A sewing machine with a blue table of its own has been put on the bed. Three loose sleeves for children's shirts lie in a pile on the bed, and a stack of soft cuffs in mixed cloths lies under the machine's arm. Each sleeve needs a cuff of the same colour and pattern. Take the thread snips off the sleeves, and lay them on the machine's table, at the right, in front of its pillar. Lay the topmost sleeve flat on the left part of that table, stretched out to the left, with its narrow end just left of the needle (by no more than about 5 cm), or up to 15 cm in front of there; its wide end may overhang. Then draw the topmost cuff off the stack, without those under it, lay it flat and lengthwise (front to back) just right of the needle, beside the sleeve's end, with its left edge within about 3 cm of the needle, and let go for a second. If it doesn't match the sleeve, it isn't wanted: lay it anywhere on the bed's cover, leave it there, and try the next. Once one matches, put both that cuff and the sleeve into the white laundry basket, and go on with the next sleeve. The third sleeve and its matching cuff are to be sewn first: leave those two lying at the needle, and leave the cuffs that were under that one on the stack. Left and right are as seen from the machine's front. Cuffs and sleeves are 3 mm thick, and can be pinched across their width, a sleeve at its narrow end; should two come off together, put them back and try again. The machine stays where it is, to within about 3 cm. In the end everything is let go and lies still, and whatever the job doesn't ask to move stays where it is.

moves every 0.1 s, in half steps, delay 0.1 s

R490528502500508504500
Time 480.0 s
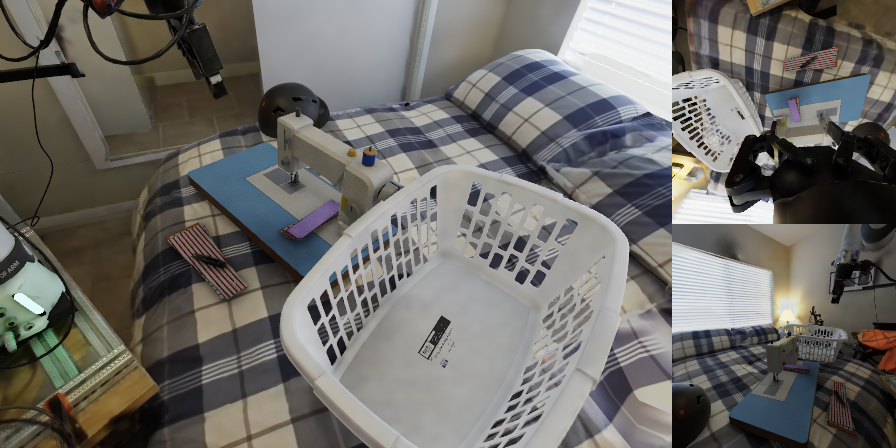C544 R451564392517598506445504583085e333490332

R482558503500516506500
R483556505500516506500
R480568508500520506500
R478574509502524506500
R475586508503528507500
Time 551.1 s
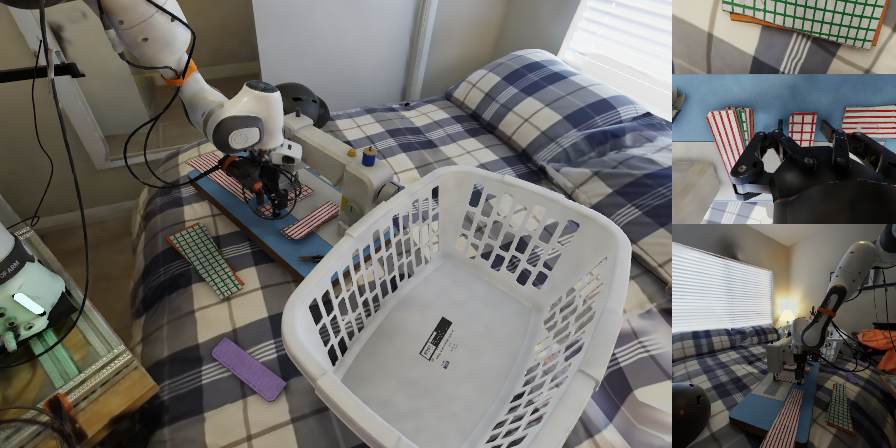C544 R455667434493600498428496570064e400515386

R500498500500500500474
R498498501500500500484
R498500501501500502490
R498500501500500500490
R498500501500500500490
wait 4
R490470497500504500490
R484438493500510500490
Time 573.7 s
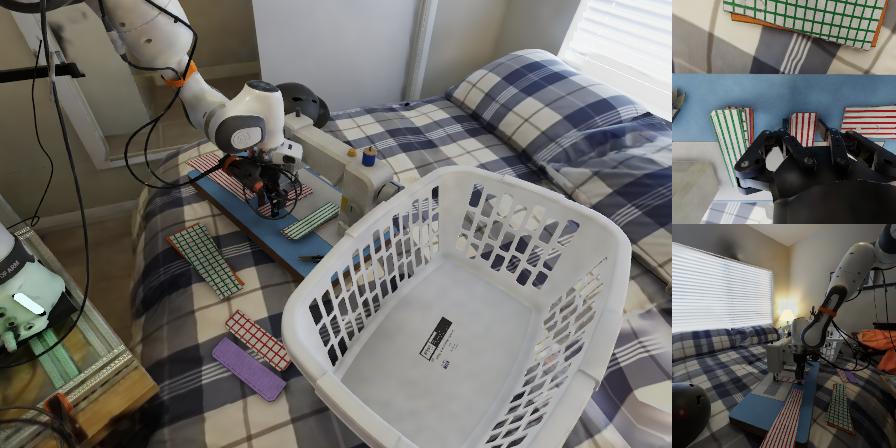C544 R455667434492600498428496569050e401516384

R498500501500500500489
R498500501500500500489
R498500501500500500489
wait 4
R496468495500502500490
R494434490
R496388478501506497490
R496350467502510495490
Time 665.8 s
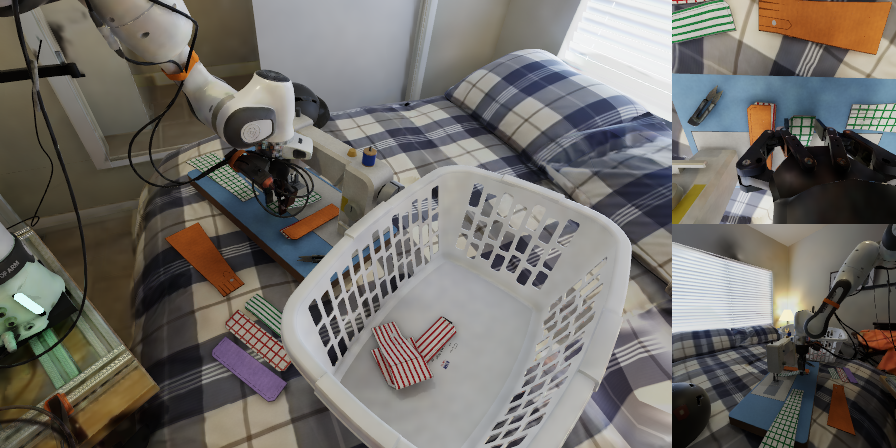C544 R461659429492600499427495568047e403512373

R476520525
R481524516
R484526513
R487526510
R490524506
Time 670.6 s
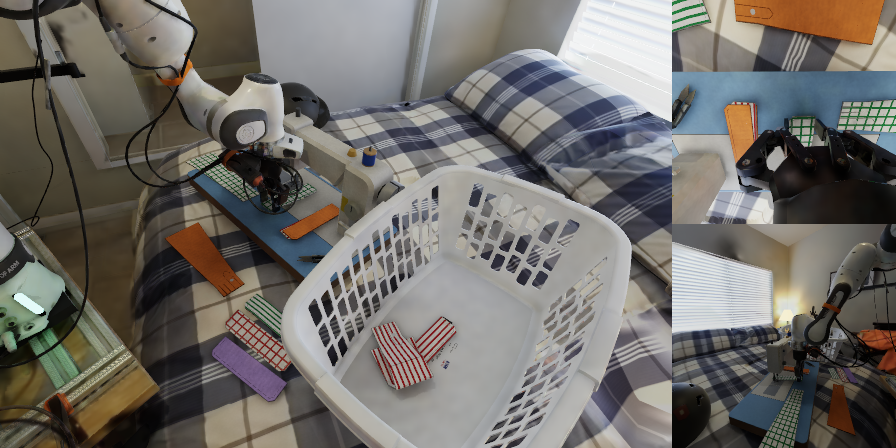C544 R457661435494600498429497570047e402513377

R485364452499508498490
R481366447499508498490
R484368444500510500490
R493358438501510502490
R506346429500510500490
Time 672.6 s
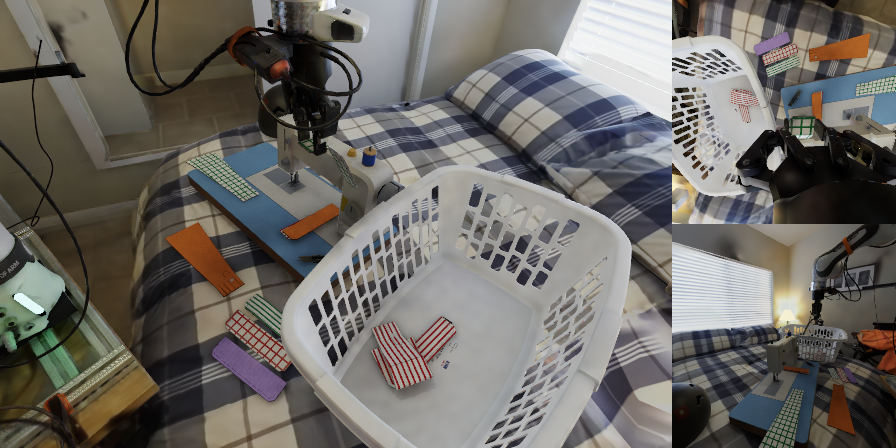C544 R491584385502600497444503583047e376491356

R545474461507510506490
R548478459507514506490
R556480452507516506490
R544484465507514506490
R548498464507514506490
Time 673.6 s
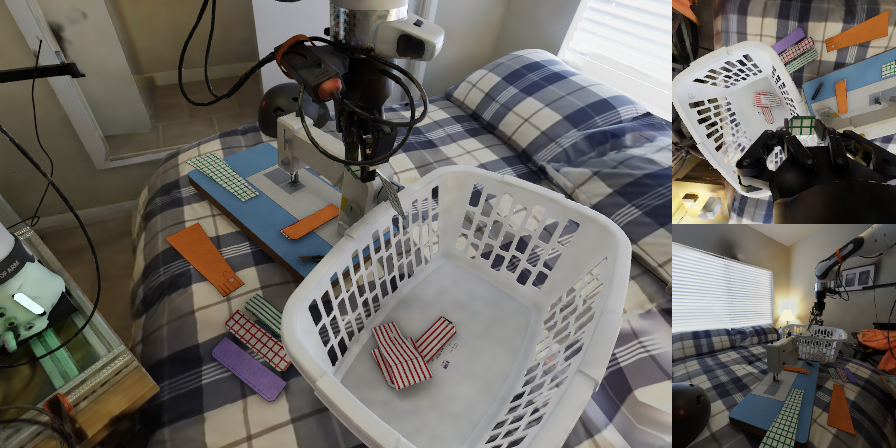C544 R510582363501600497458503591047e391498353

R551544467508502503490
R543538474508500503490
R546546475507496501490
R549554476509492501490
R552562473508490499490
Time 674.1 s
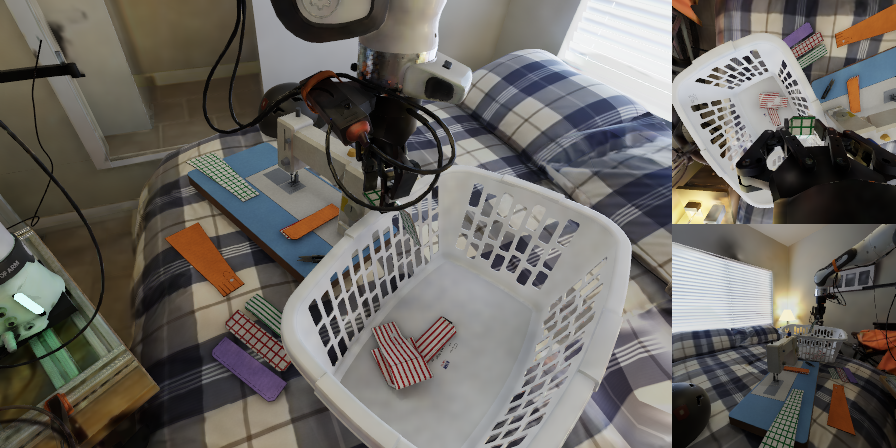C544 R518590355500600497460503592047e399504352

R543550478508490499490
R543554478508490499490
R543558478506488500490
R547566477506486500490
R538554483506488500490
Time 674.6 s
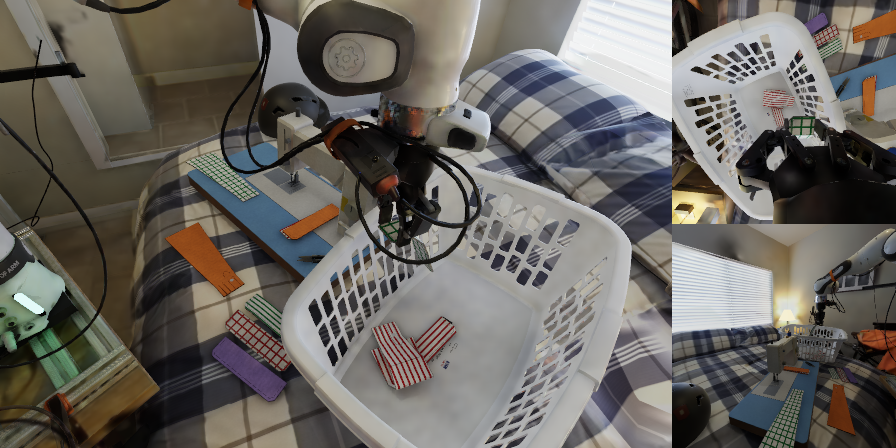C544 R524601348500600497455503589047e406510350

R540560482508488499490
R542564481508486499490
R543572478508484499490
R537560485506488500490
R538564487506488500490
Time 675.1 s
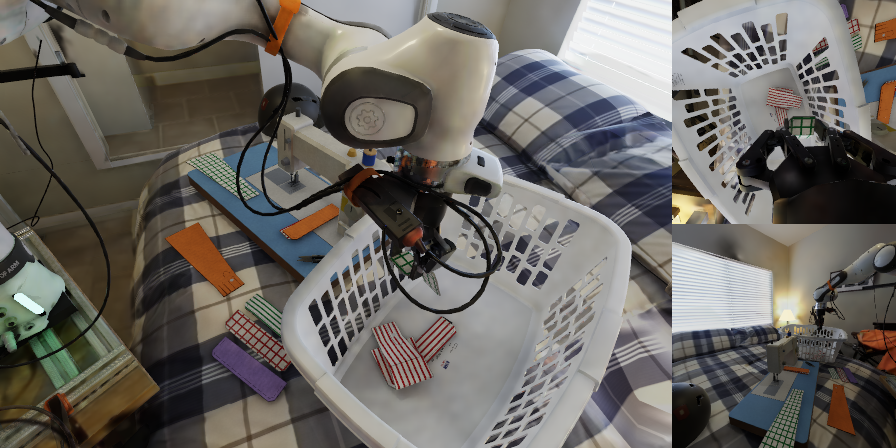C544 R530614342499600497449502586047e413519348

R538568487508486499490
R541576484508484499490
R533562487508488499490
R534566488508488499490
R535570490507488497490
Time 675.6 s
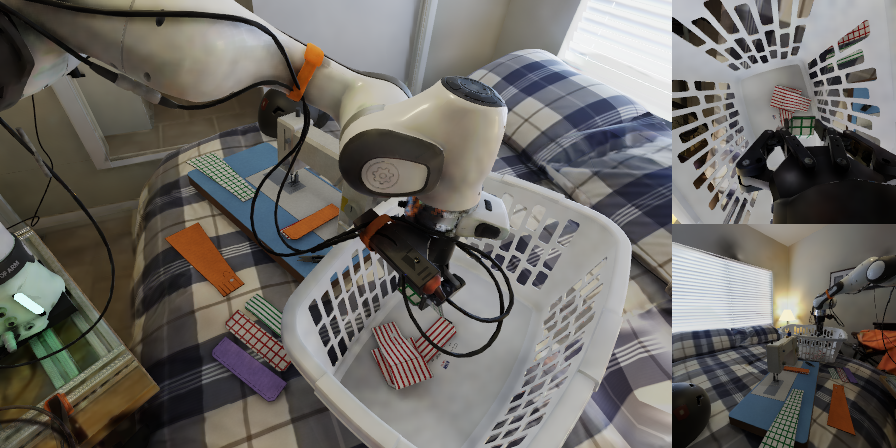C544 R535627337499600497443502582047e420528346

R538580491507488497490
R531566496507490497490
R531570496506490500490
R528574495506490500490
R530582494506488498490
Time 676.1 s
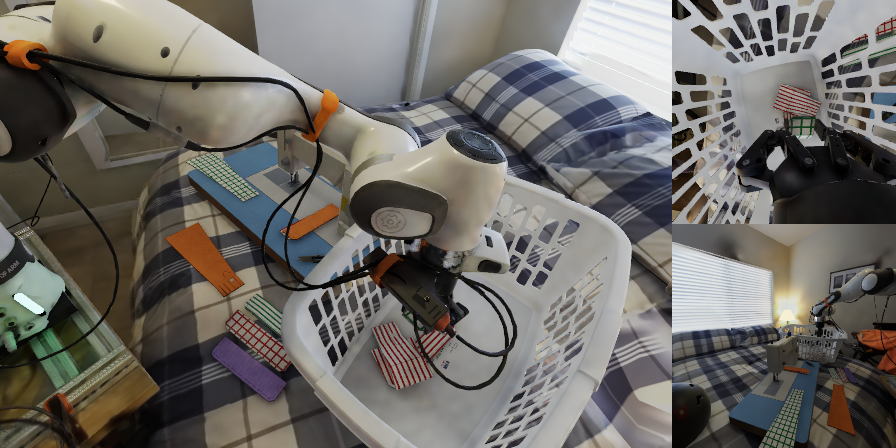C544 R538641334499600497439501579047e424539344

R526568496507490497490
R525564498507492497490
R522556500506494498490
R519550505506494498490
R517544506506496498490
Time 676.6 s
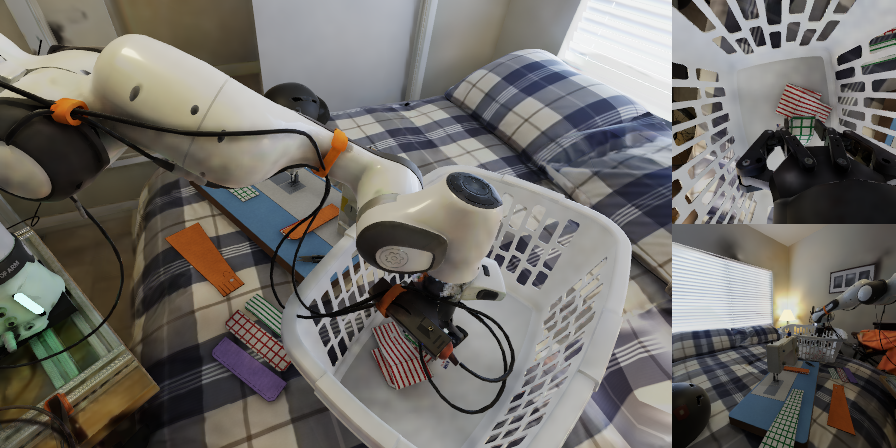C544 R541654332498600497436501577047e428549343

R516536507506496498490
R516528507506496498490
R513522506506496498490
R511520506506496498490
R509518507506496498490
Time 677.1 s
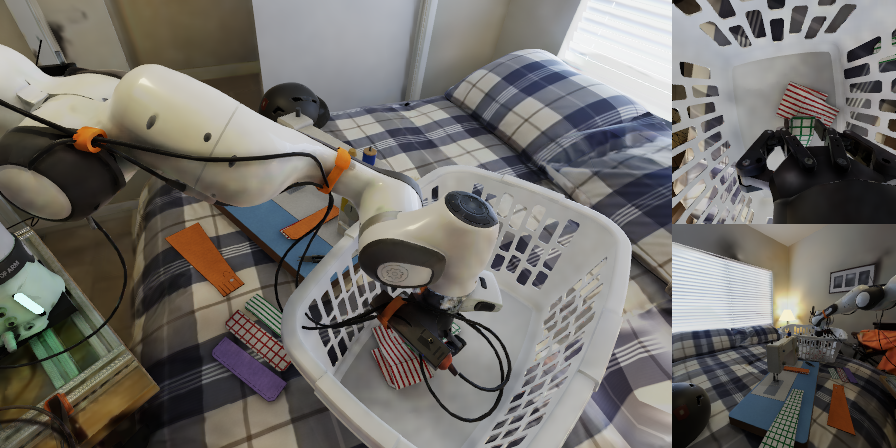C544 R542661331499600497435501576047e429556343

R509518507506498498490
R509518507506498498490
R507514508506498498490
R507508508506498498490
R507502508506498498532
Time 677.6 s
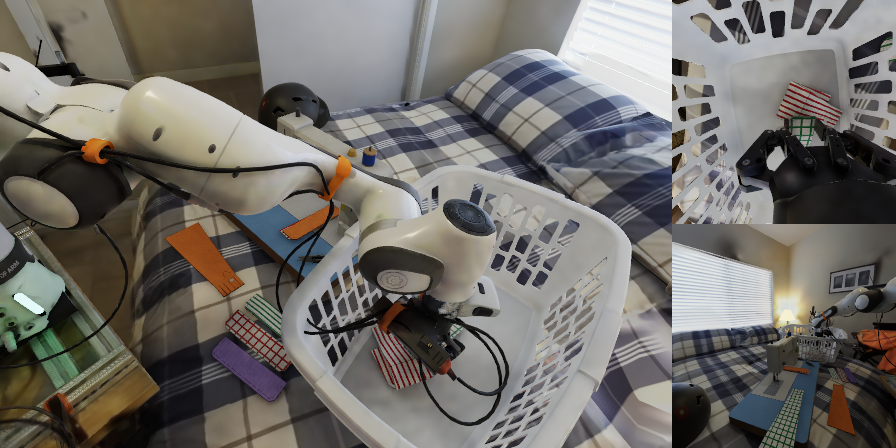C544 R542664331499600497435501576047e429559343

R507500508506498498532
R507498508506498498530
R505500507506498498520
R503500507506498498511
R503500507506498500500
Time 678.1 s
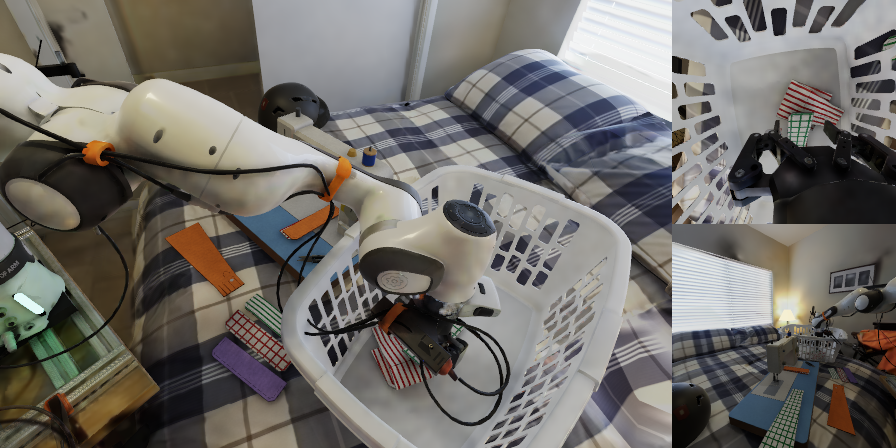C544 R543664331499600498434501575077e429559342

R500500506
hold
hold
hold
hold
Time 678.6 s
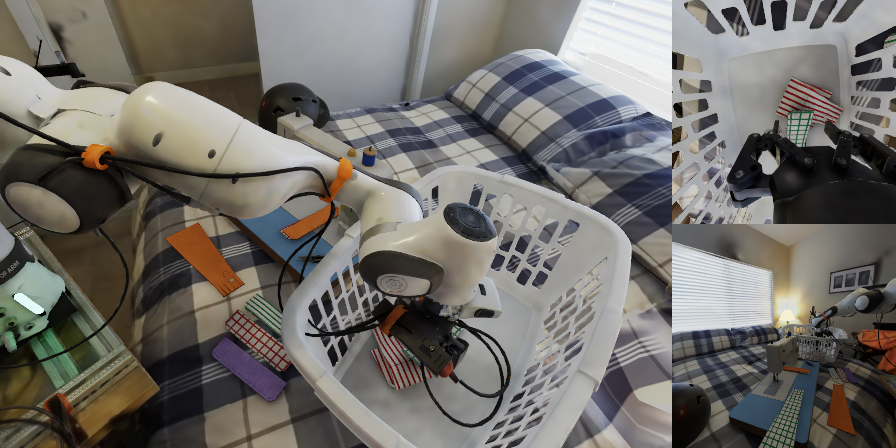C544 R543664332500600500434500575078e429560342

hold
hold
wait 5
R498472501
R496442501500502500500
R488398509500508500500
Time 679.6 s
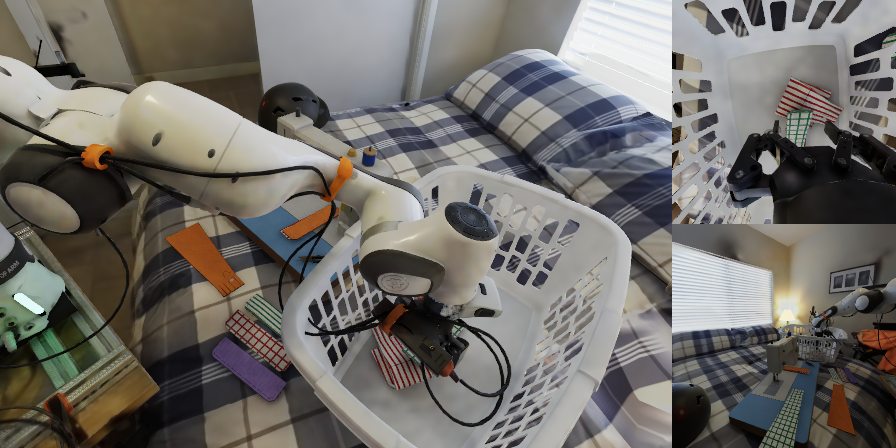C544 R543663332500600500434500575078e429558342

R474362517503514501500
R453342528503522503500
R433336538504530505500
R412344550503536507500
R398356558504542509500
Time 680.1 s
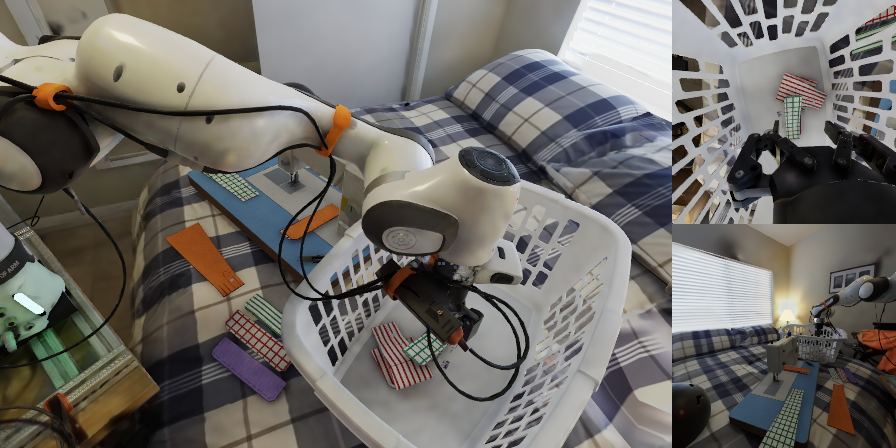C544 R544640336502600503441499581078e426543343

R384370566502546510500
R376380567502550510500
R367394573499550509500
R363404577497552508500
R367428573494546507500
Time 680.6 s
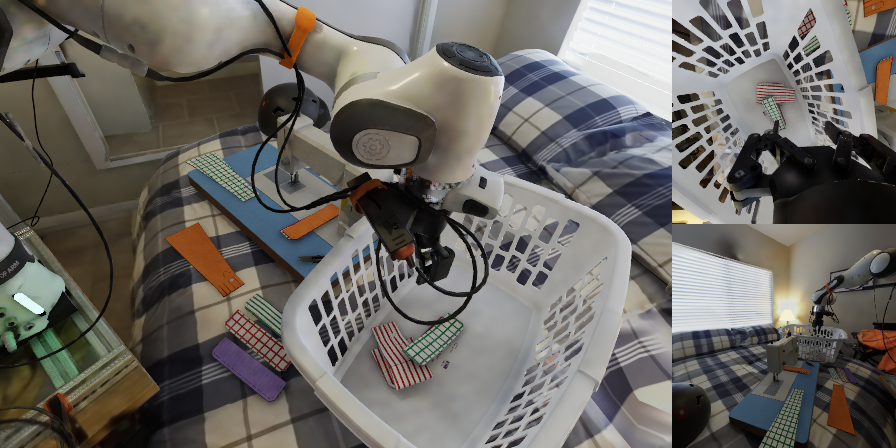C544 R531617350499600507464493593078e415521348

R374448568493542505500
R385464561493536503500
R412480538494528500500
R419492535493526499500
R420502536490524497500
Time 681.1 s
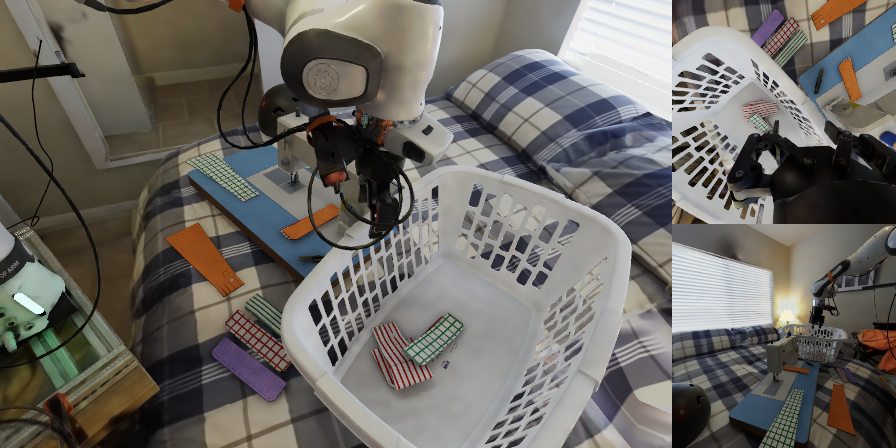C544 R515608365496600506484494599078e402507354

R415506545490526497500
R428504535490520497500
R425506534490518496500
R424512531489518494500
R417518535489520494500
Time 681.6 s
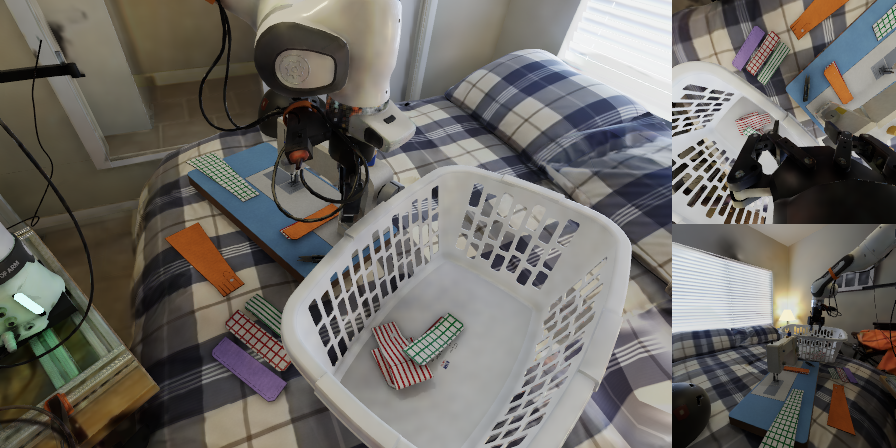C544 R505609374495600505494495600078e396502357

R428514525489516494500
R426518525491516493500
R425522528490516491500
R418528533490518491500
R430520524491514493500
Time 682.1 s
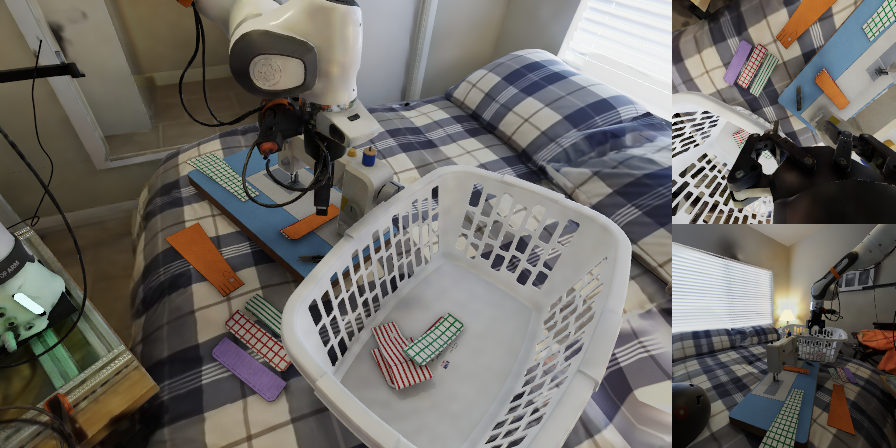C544 R494615384496600503505498600078e390498360

R429522526493514492500
R427524527494516491500
R421530534494516491500
R432522525494512491500
R431524528494512491500
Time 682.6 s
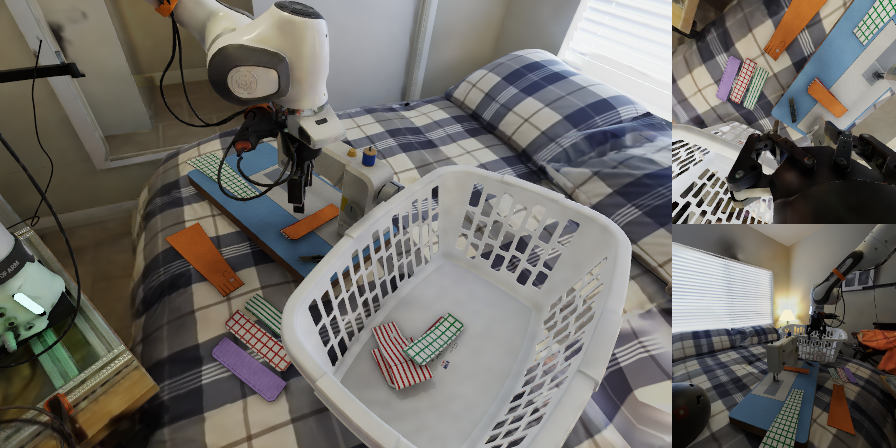C544 R483621392497600502513499599078e386496362

R429526528496514491500
R423532533496516491500
R434524524496514491500
R433526527497514493500
R433526531497514493500
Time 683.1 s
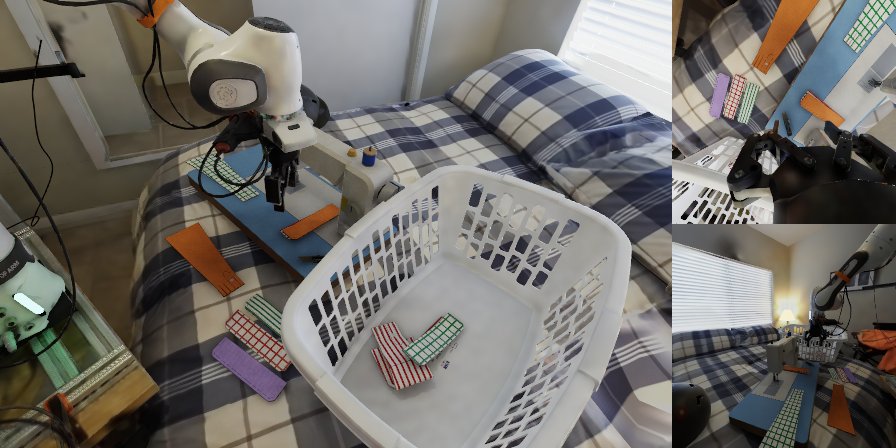C544 R473628401498600501521499598078e383495364

R426532536497516493500
R438524527497514493500
R437526532497514493500
R438528533497516493500
R433536542497518493500
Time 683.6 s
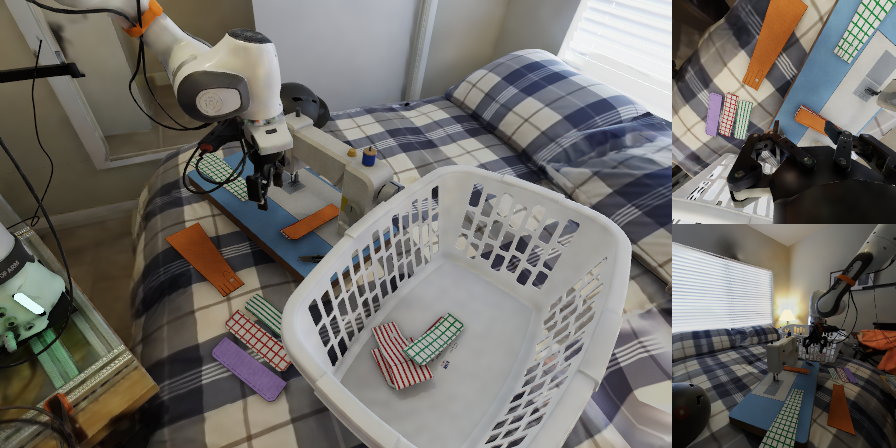C544 R464634408499600502528499596078e382495366

R444530533497514493500
R447534539498516494500
R448538542498518494500
R445544550499520496500
R455536539499516496500
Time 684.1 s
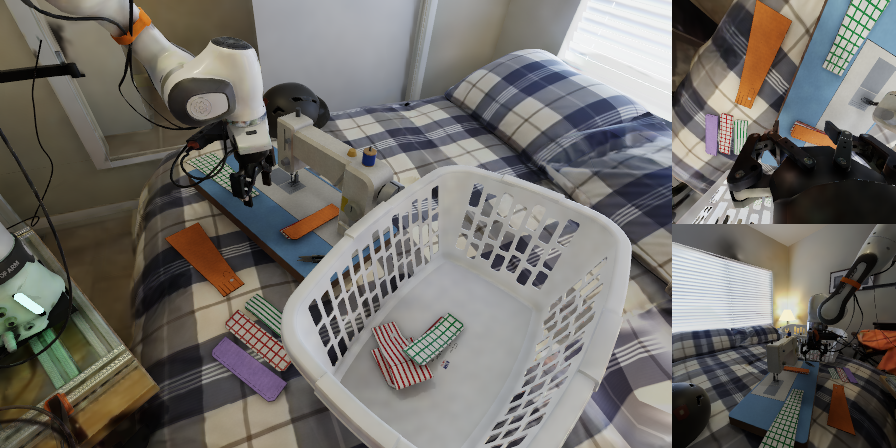C544 R455640417500600501538499593078e381496369

R458538545497518497500
R460538551497522499500
R459542564497524499500
R470534553497520499500
R476538559498522501500
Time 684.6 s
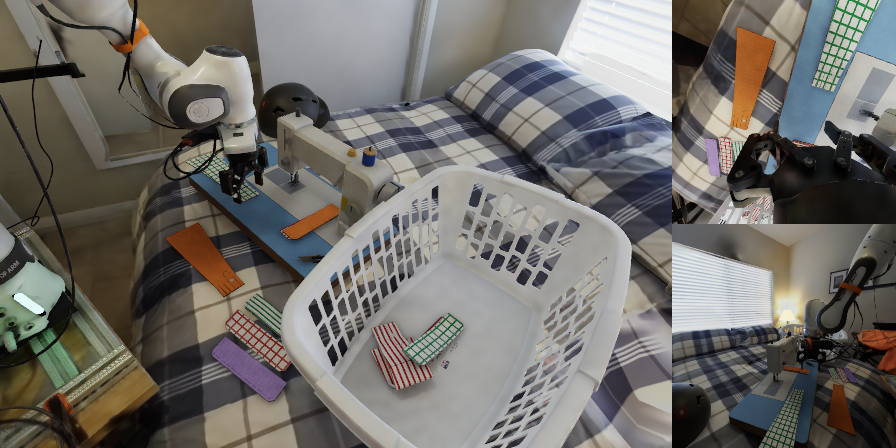C544 R445648428498600500550501587078e384499376

R480542564496524501500
R481546572497528503500
R483540561497524503500
R486544551495520504500
R490544539495518504500
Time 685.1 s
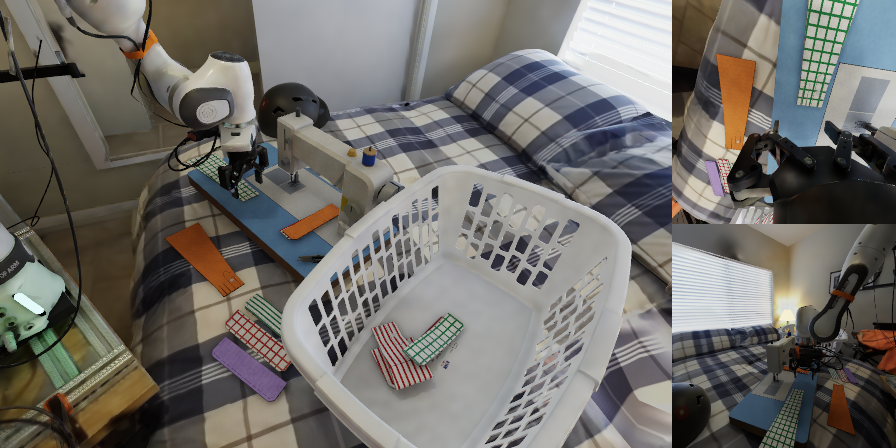C544 R442655440496600500561503580078e387505384

R492542533495518504500
R494538528495516504500
R494532524495514504500
R494522517496510501500
R495518509496508501500
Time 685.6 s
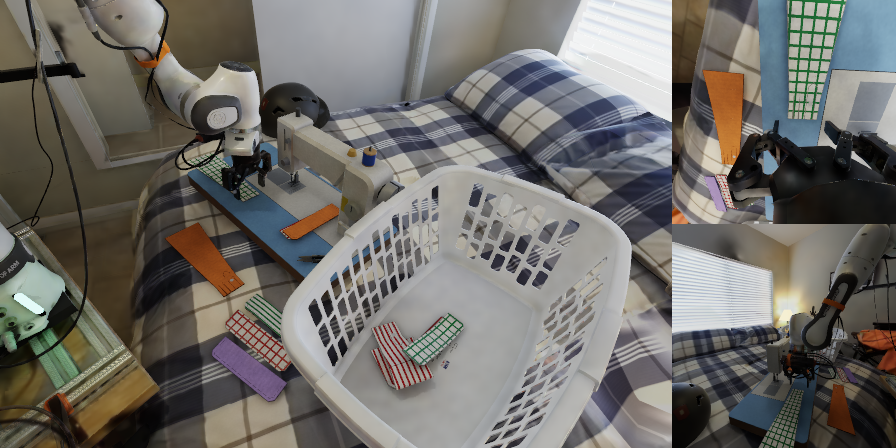C544 R441662446493600499567506574078e391511390

R495518504498506501500
R494518500498506501500
R494518500
R494518500
R496514501
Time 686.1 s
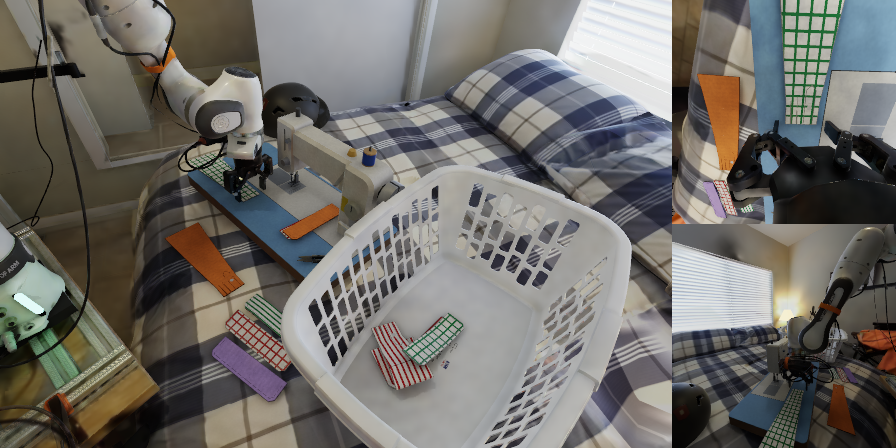C544 R441665447492600498568507573078e392513392

R496510501
R496504501
R496502500
R496500500
R496500500
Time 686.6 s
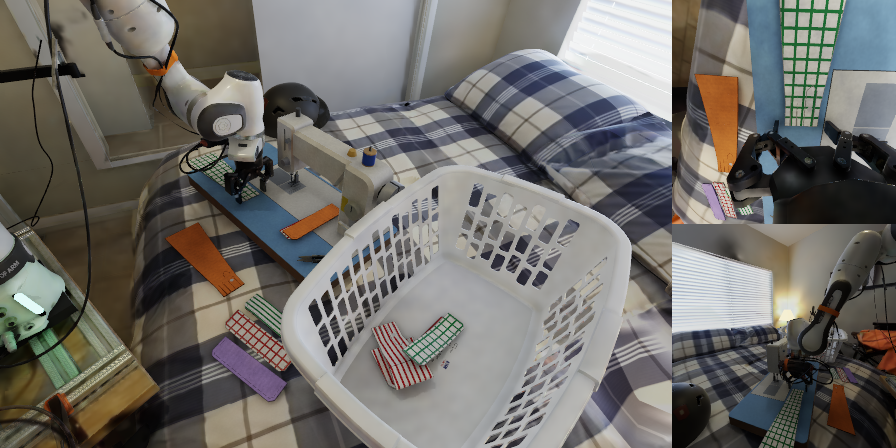C544 R441667447491600498568507573078e393515392

R496500500
R497500497
R496500495
R498500494
R498498494
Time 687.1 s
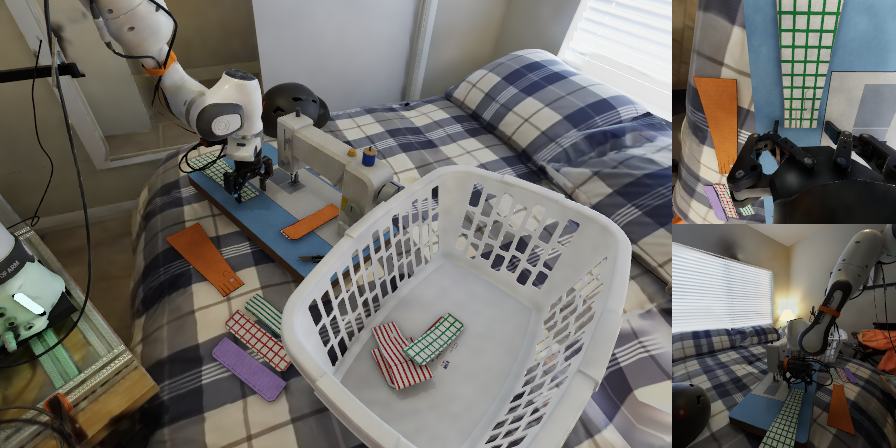C544 R440667448492600498569507572078e393515393

R499498496
R499496498
R499496498
R500496500
R500496500
R500496500
R500496500
R500496500
R498496501
R497496499
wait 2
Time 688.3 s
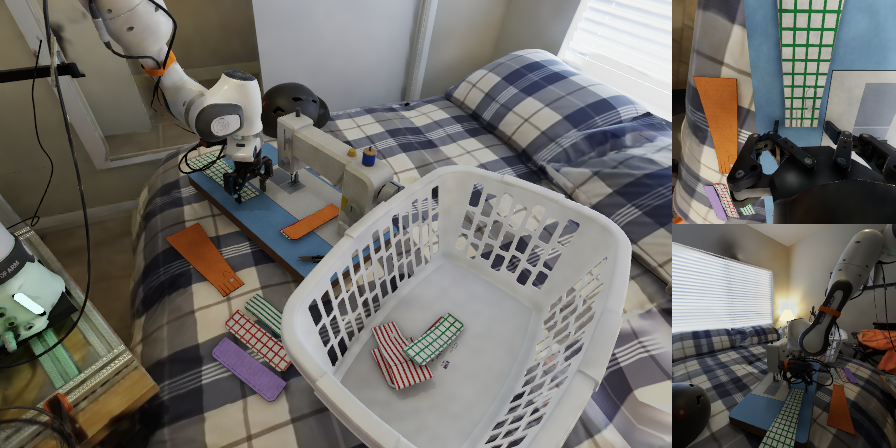C544 R440667447493600498569506572078e392514393

hold
hold
hold
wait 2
R500500500498500501468
R500500500498500501468
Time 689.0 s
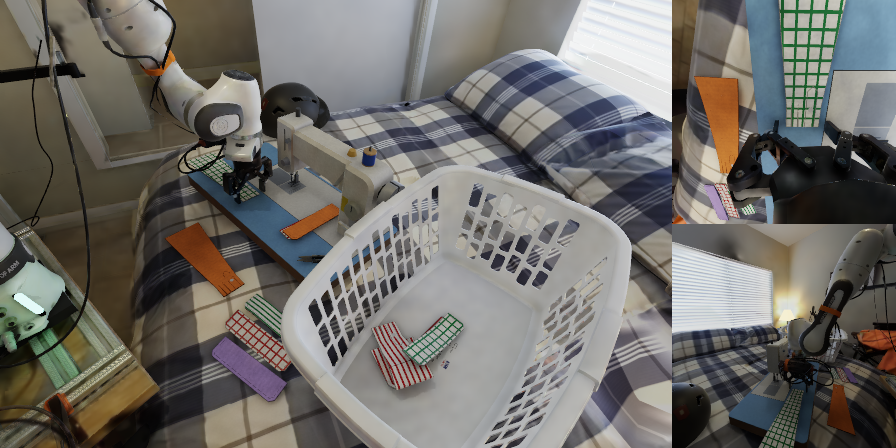C544 R440667447493600498569507572076e392514393

R500500500498500501472
R500500500498500501482
R502502499500500500489
R502502499498500501489
R502502499498500501489
hold
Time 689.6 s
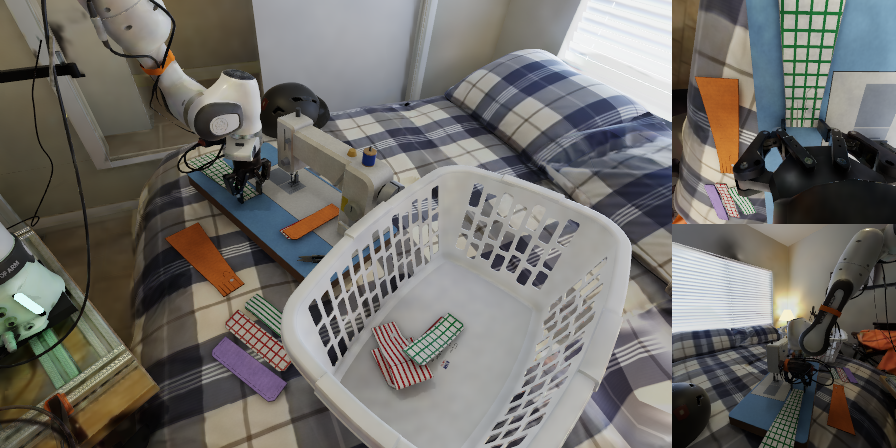C544 R440667447493600498569507572057e392514393

hold
R503502501
R503502501
R503472492501500497490
R502440484501498497490
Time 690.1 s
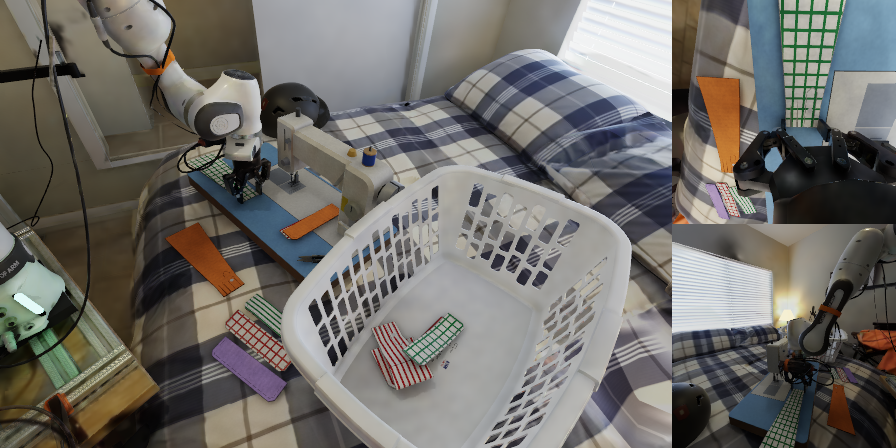C544 R440667447492600497569507572057e391513392

R504404455502494495490
R500376425503488492490
R499366395504484490490
R499366373504482490490
R493404397503484492490
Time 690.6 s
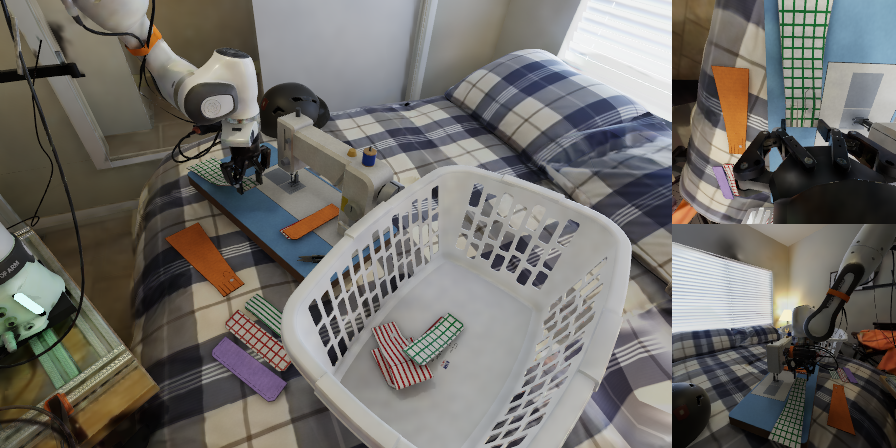C544 R443651440496600499567504574057e385504384

R498412393501484491490
R506412390501484491490
R519404380501484491490
R531394373503484490490
R544388373501486491490
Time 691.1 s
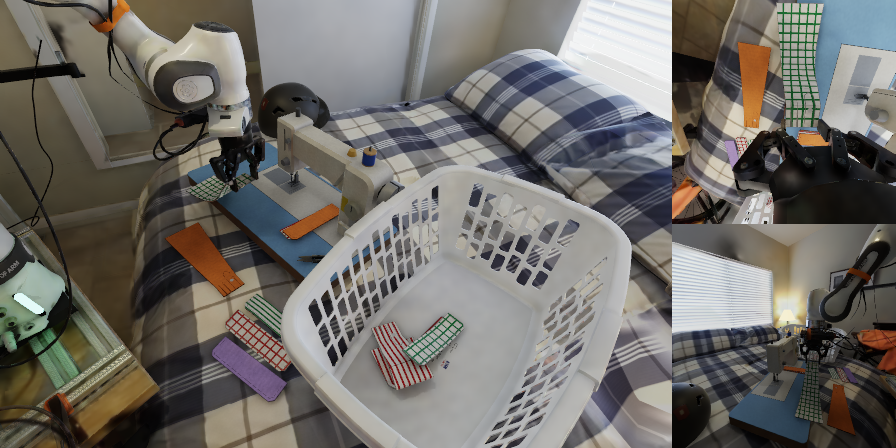C544 R446634422500600500562500578057e374493369

R550386379501488493490
R560388387500492494490
R568392395500494496490
R580394403
R591396410497496499490
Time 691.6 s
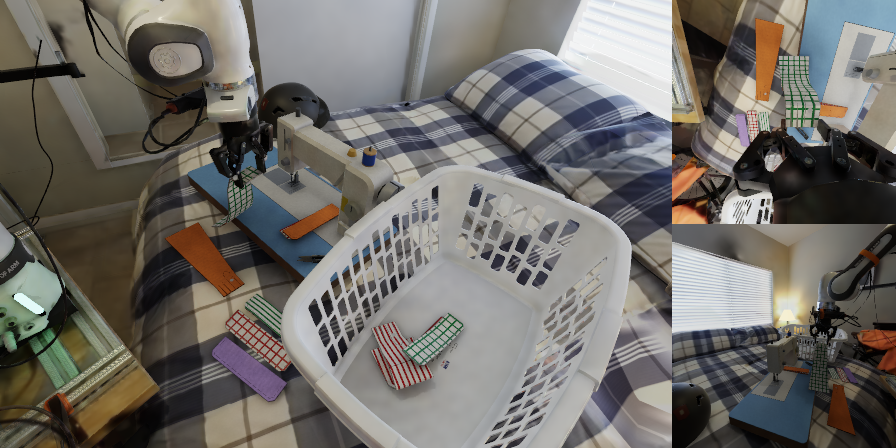C544 R457614401502600502560497580057e364488356

R599398415496498500490
R605400419496500500490
R611402421496500501490
R614406424494500502490
R619410426494500502490
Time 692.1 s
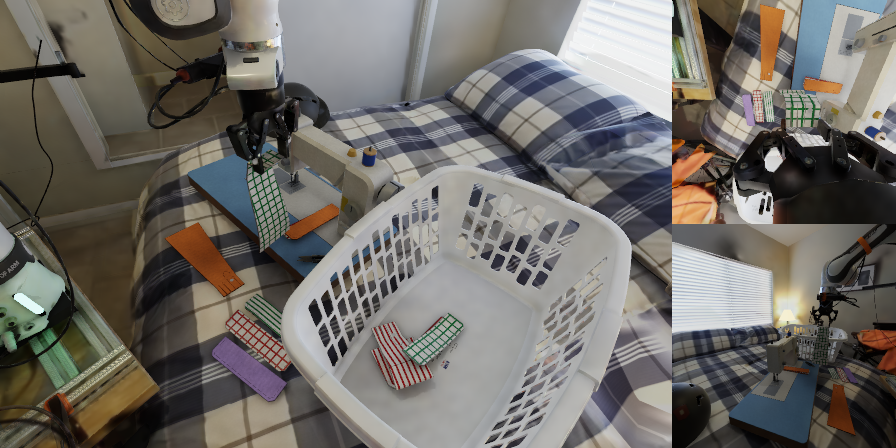C544 R473593386502600502562497579057e363488353

R624414429494500502490
R624416429
R625416430
R624414429
R624414427
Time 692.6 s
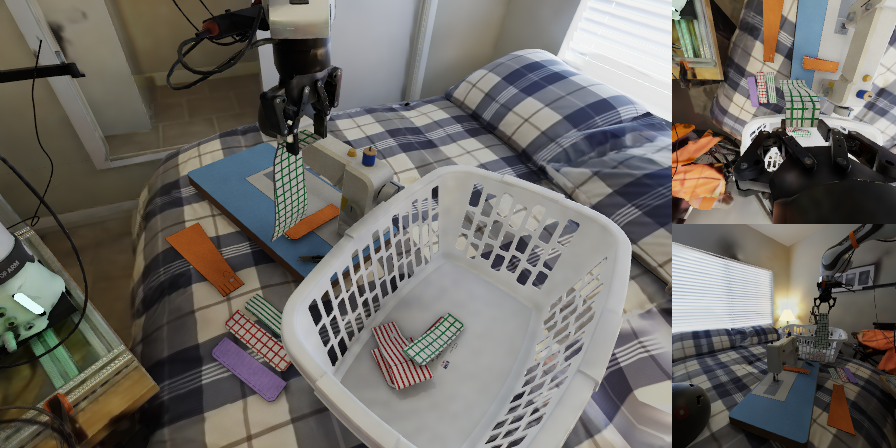C544 R491574372501600500563499578057e372490354

R626416422
R627418419497494499490
R620438422
R612456429499496496490
R604470432
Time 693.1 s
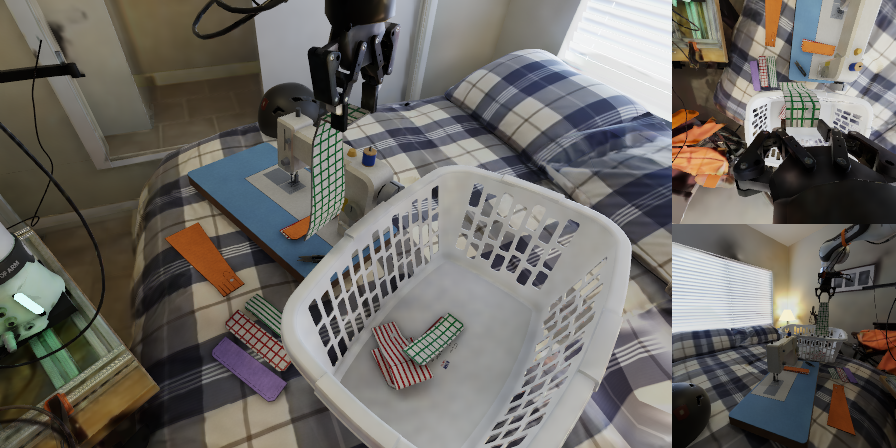C544 R508556358502600500563499578057e387496356

R583484449
R584502445499502498490
R586516440499508496490
R590526429500510496490
R575528440499508498490
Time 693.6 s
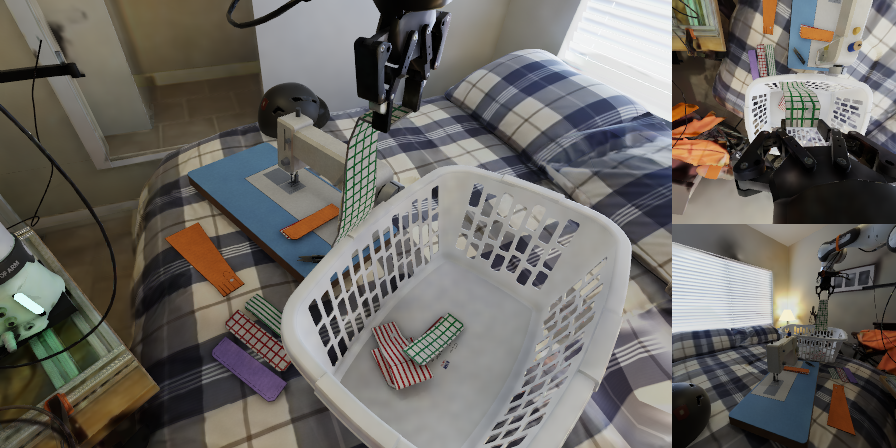C544 R519552348503600500565498576057e399505355

R568548445499512498490
R563568449499516498490
R562582449501522497490
R554572457501520497490
R553578459500520496490
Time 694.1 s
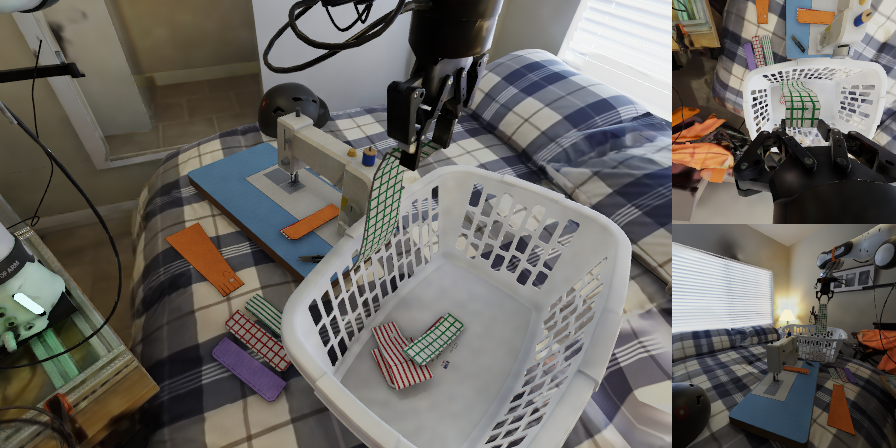C544 R527560340502600500571499570057e409513353

R550584463500522496490
R548594464502526495490
R541582468502522495490
R535590469503522497490
R531594470503522497490
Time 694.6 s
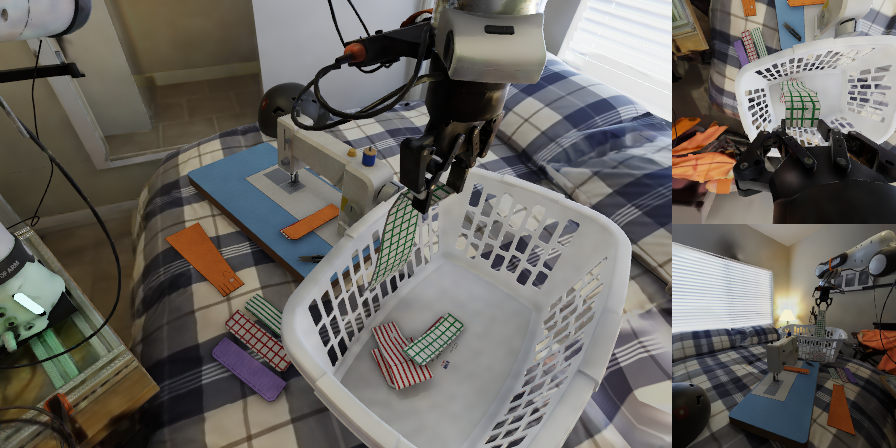C544 R533573336502600499579499561057e413518352

R530604468503524497490
R527590472503520497490
R524594473501520497490
R524598473501522497490
R524606473503524497490
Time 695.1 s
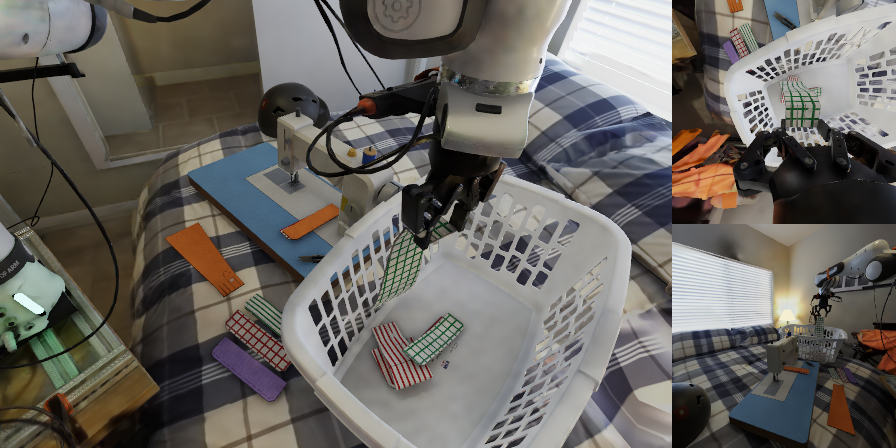C544 R536587334501600499586500551057e416522352

R520590475503520497490
R520594475501518497490
R518598475501520497490
R518608475503520497490
R516592476503518497490
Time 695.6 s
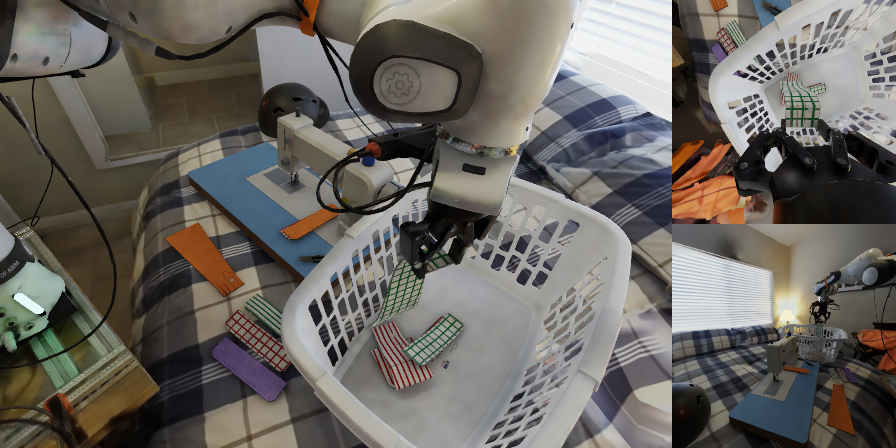C544 R537602332500600499591500542057e419527352

R516596476501516497490
R516598476501518497490
R516608476501518497490
R514594477503516497490
R514598477503514497490
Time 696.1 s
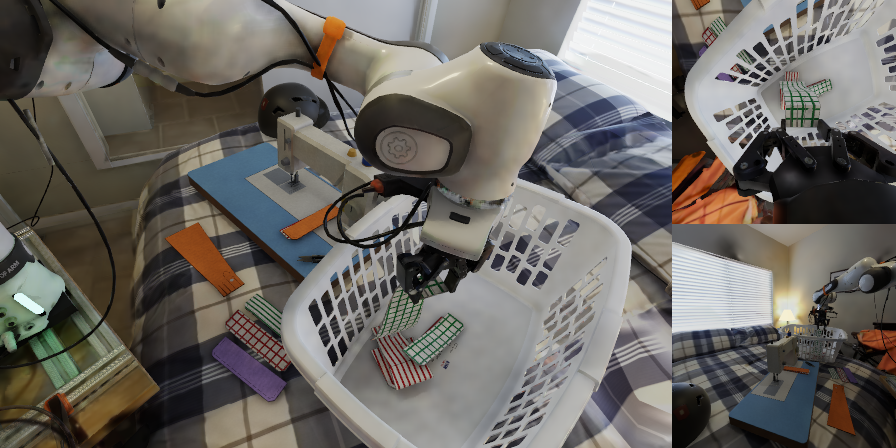C544 R539617331499600499594501533057e422532353

R514600477503514497490
R513608480503516497490
R514594481502514495490
R514598481502512495490
R513602484503512497490
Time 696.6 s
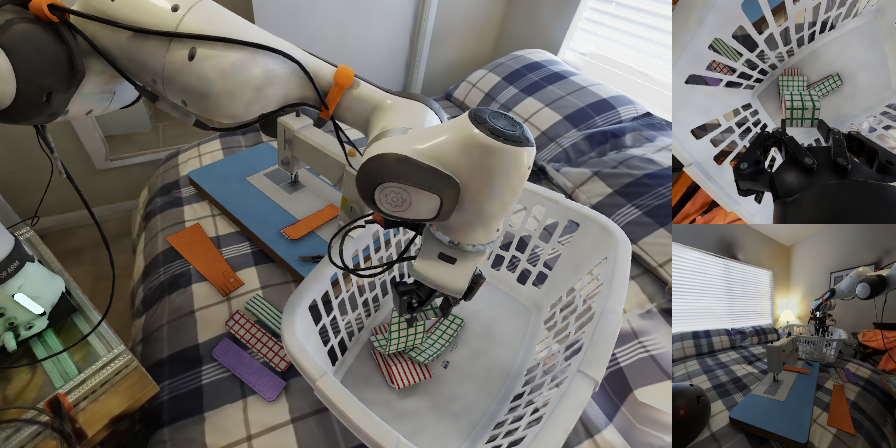C544 R539632330498600499596502527057e425539353

R511608485503512497490
R514594486503510497490
R516588485502508495490
R516578485504506494490
R516572485504506494490
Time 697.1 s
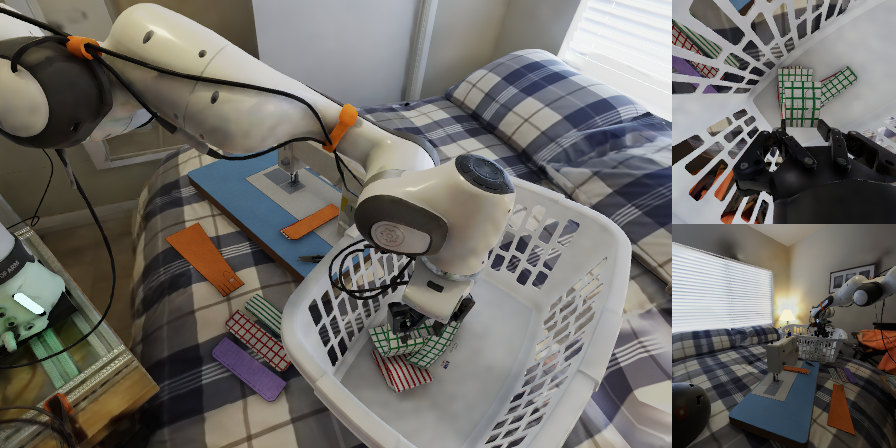C544 R539646329498600498597503523057e427546353

R516564485505506496490
R516558485505506496490
R516552485504506494490
R514542486504506494490
R513540488504504494490
